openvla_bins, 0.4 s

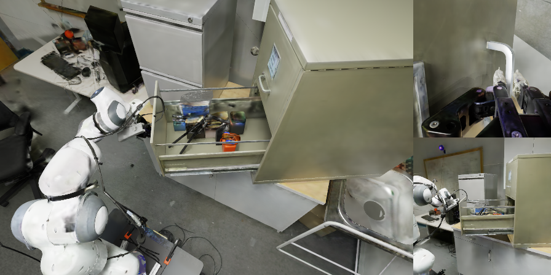R -254 -3 1076, 48 49 72, -87 33 36, 11. Camera 1104, 0 -57 -82

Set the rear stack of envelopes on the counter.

129 123 121 128 129 129 131
